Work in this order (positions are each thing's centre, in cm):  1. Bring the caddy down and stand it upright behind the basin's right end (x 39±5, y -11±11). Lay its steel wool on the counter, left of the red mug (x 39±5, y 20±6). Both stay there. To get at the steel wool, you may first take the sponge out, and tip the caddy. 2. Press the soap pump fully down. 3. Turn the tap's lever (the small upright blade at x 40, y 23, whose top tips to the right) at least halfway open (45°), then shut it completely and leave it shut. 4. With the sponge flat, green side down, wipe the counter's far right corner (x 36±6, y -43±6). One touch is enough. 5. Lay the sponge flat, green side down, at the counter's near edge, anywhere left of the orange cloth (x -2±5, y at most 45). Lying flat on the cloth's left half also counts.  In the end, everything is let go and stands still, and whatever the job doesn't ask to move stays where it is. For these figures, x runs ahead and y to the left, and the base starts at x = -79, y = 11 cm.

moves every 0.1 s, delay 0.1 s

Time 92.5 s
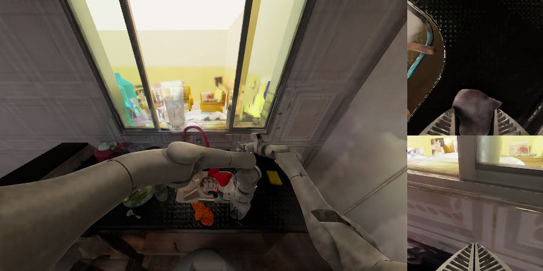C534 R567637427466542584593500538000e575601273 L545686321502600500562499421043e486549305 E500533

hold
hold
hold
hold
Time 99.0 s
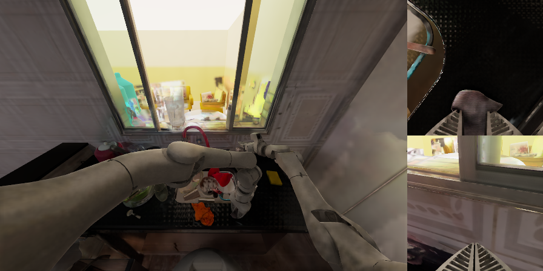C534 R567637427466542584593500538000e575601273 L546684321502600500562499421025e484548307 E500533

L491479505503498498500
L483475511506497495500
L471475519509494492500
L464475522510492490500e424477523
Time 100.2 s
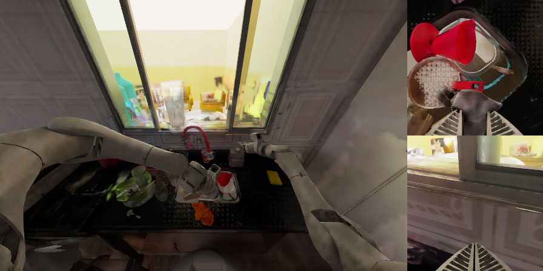C534 R567637427466542584593500538000e576601273 L512653342532584543580500440025e414534309 E500533

L462473522511491489500
L462473521511491489500
L476485511506494494500
L491497502501497498500
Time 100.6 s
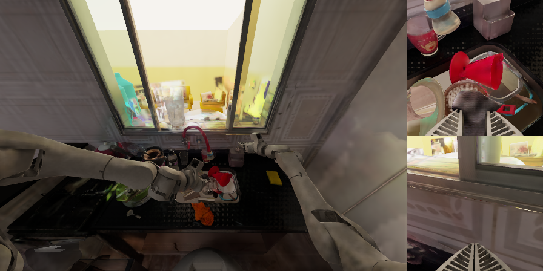C534 R567637427466542584593500538000e576601273 L500643350537573558586497448025e397533297 E500533

hold
hold
hold
hold
hold
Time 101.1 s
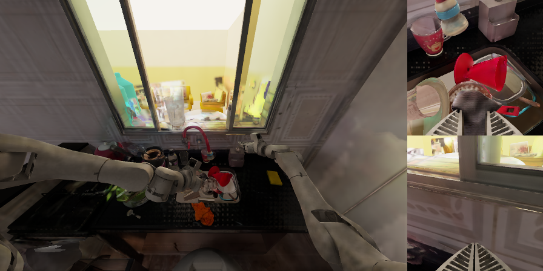C534 R567637427466542584593500538000e576601273 L500643350537572558586497449025e395534296 E500533

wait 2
L499503502e500501501
L497507509500499501500e503502504
L493514520500497502500e507504508
L491520529500496502500e511506512
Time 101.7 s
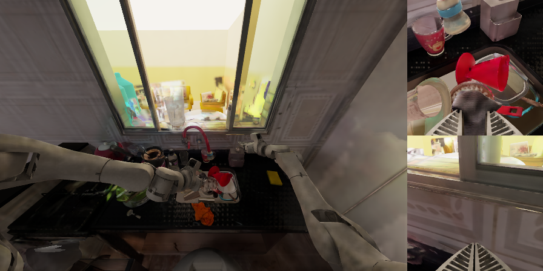C534 R567637427466542584593500538000e576601273 L498645354535573559587498450025e397535298 E500533

L490525535499494502500e515508514
L489526542500493502500e518511516
L489528546501493501500e521513517
L489529550501491501500e525515518
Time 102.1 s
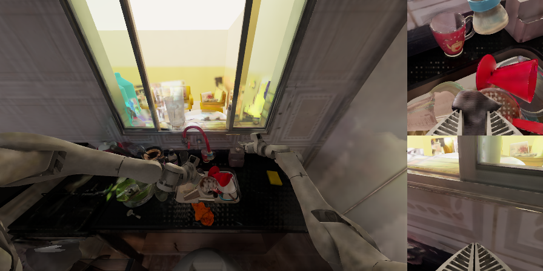C534 R567637427466542584593500538000e576601273 L493656371528573563591501458025e404539303 E500533

L489527555501490501500e528517518
L492526554502490500500e530518516
L492523553502490499500e531519515
L494520551502489499500e532519513
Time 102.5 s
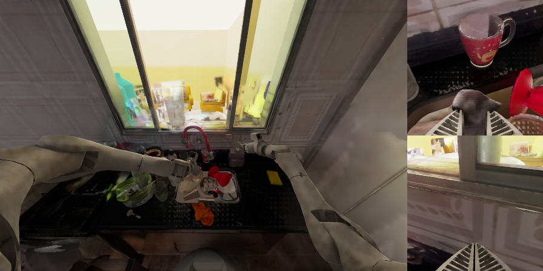C534 R567637427466542584593500538000e576601273 L489665394518571568596502472025e415545309 E500533

L494517549503489498500e533520511
L496516543503490497500e532520508
L495513539503489497500e531518506
L496511533502490497500e530517504
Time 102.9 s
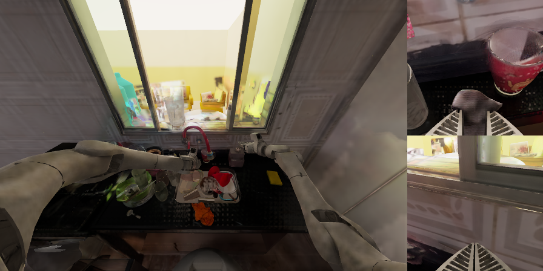C534 R567637427466542584593500538000e576601273 L485670414509567574599501488025e427552313 E500533

L497509528502491497500e527515502
L496508522502492497500e523513501
L497507515501493498500e519510500
L498504511501495498500e514507500
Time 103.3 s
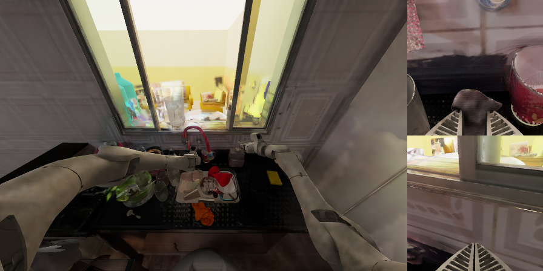C534 R567637427466542584593500538000e576601273 L483673424503564577600498499025e436557313 E500533

L499503506500497499500e509504500
L499503502e504502500
L500502500
hold
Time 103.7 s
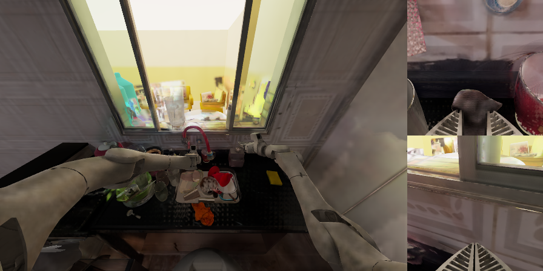C534 R567637427466542584593500538000e576601273 L483673425501563577600497501025e439559313 E500533

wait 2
L500506500
L500511501
L501514501
L501514501500500499500
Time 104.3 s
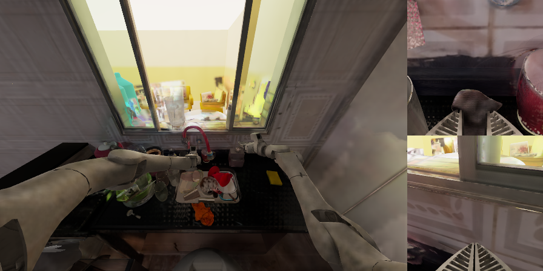C534 R567637427466542584593500538000e575601273 L483676426501564577600497501025e442561313 E500533

L501513500
L501513501
L501508501500499499520
L501502500500499499520
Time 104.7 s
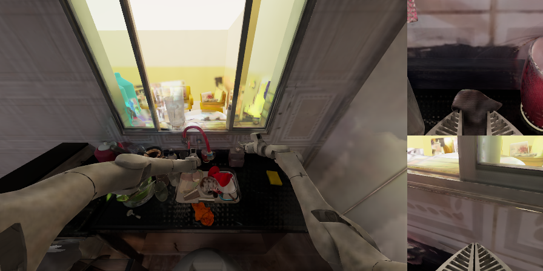C534 R567637427466542584593500538000e575601273 L483681426501564577600496502034e445564312 E500533

L501500501500500500511
hold
hold
hold
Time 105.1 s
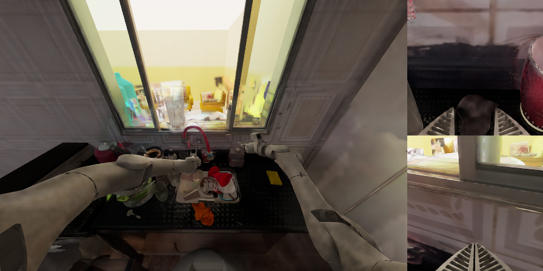C534 R567637427466542584593500538000e575601273 L483681426501564577600496502044e444563312 E500533

hold
L499479493502499500500
L498458486503498500500
L494453491510494500496
L490459496515491501500
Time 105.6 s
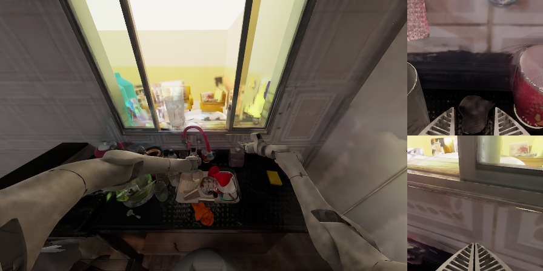C534 R567637427466542584593500538000e576601273 L482668423497559581600496506043e437561312 E500533

L492468492515490501495
L493470491514490501500
L494467496514490502500
L494464502514489502500
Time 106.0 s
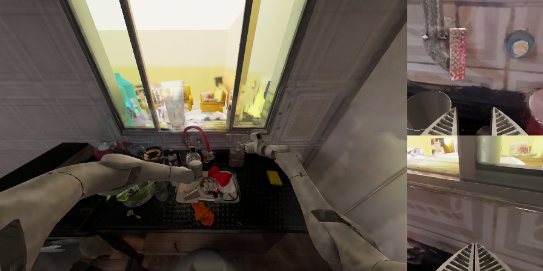C534 R567637427466542584593500538000e575601273 L478662416484545588598497519038e443560312 E500533

L490430526520487503500e601458508
L497429532519491502500e574469501
L502428532519492503500e558484492
L509457519511496501500
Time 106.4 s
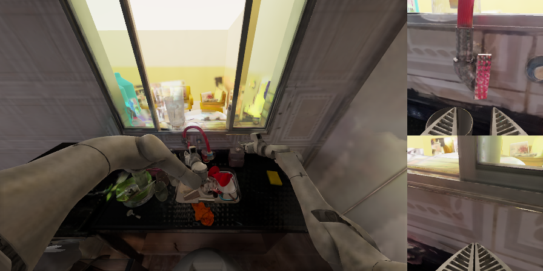C534 R567637427466542584593500538000e575601273 L471643423468526591594497534038e465553313 E500533

L511485506504500500500
L502497501
L499498501
hold
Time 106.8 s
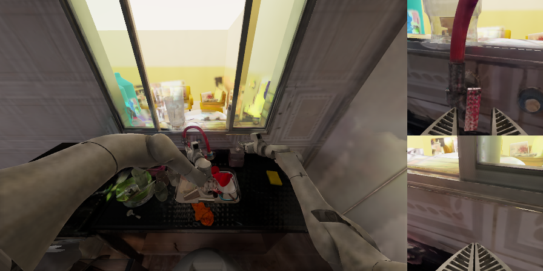C534 R567637427466542584593500538000e575601273 L474640425468523592594496534038e471552312 E500533

hold
R500505500
R500510501
R499511501
R499510501
R499509501
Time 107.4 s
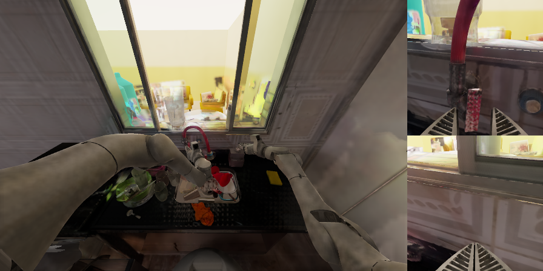C534 R567641427466542584593500538000e575601273 L474639425468523592594496534038e471552312 E500533

R499508501
R499507501
R500505501
R499504501
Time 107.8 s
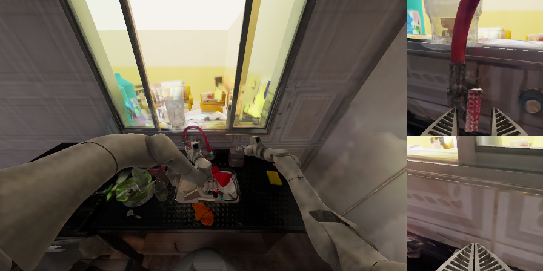C534 R567644427466542584593500538000e575601273 L474639425468523592594496534038e471552312 E500533

R499504501
R499504501
R499504501
R500505501
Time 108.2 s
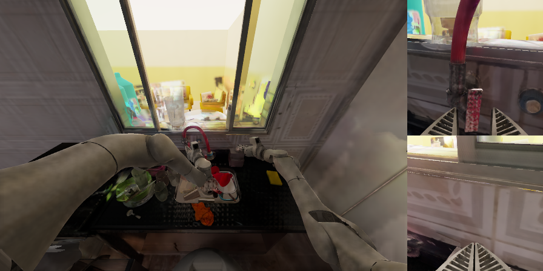C534 R567645427466542584593500538000e574601273 L474639425468523592594496534038e471552312 E500533

R500506500
R500505500
R499506500
R499506500
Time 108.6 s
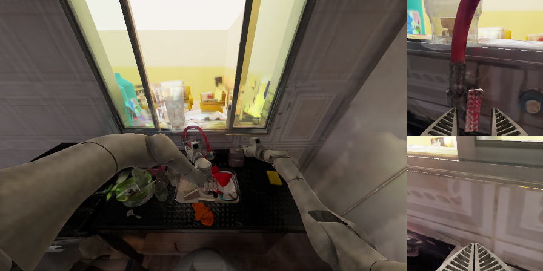C534 R567646427466542584593500538000e574601273 L474639425468523592594496534038e471552312 E500533

R500506500
R500505500
R499505500
R499505500
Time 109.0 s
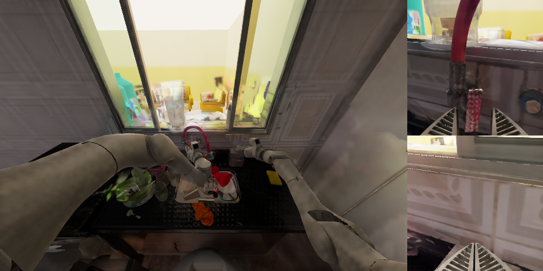C534 R567647428466541584593500538000e574601274 L474639425468523592594496534038e471552312 E500533

R499506499
R500507499
R500508499
R500509499
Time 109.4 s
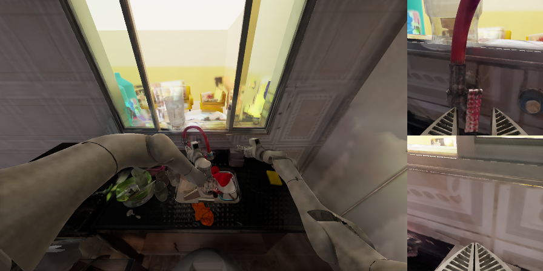C534 R567647428466541585593500538000e574601274 L474639425468523592594496534038e471552312 E500533

R499510498
R499509498
R500509497
R500509497
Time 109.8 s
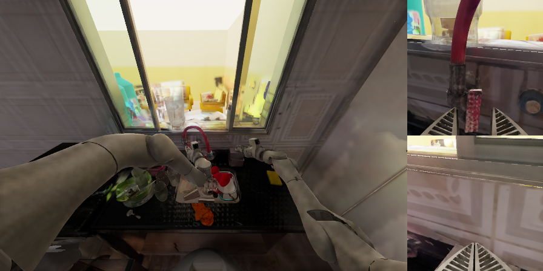C534 R567647428466540585593500538000e574601274 L474639425468523592594496534038e471552312 E500533

R500509497
R500509497
R500509497
R500509497
R500509497
R500509497
R501490497499500500514
R501472496499500500507
R510467492500500500540
R518473487500500500540
R522478484499500500540
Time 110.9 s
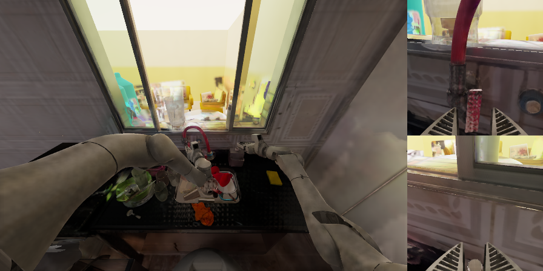C534 R571635425466540585593499538042e577601272 L474639425468523592594496534038e471552312 E500533

R521479484499500500540
R512489490499500500540
R503499496499500500528
R500502498499500500513
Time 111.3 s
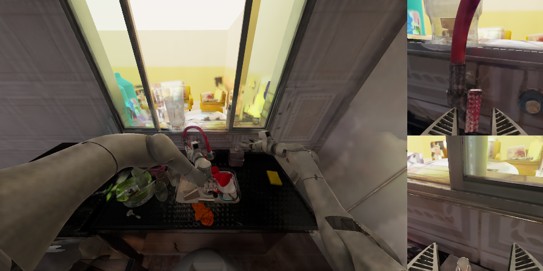C534 R576630422466541584593500538096e581601269 L474639425468523592594496534038e471552312 E500533

R500502499
R500502499
R500502499
R500502499
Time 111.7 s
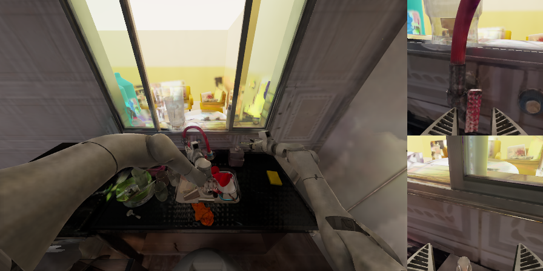C534 R576630421466541584593500538099e581601269 L474639425468523592594496534038e471552312 E500533

hold
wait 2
L500501501500500500495
L500500502499500500495
L500501502
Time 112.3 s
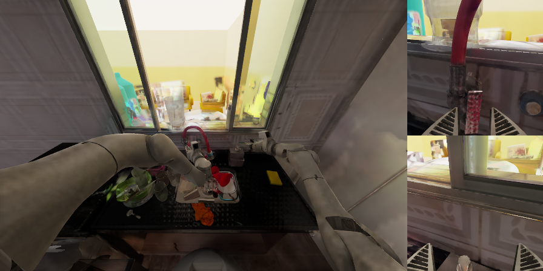C534 R576630421466542584593500538099e581602269 L473639426468523592594496534033e471552312 E500533

L499502502
L499503502e508499498
L499502502e510498497
L505497504
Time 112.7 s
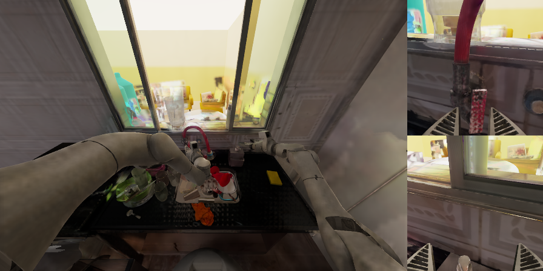C534 R576630421466542584593500538099e581602269 L472639426467524591594496535033e472551312 E500533

L502499503
L499501503
L499502503
L498503502
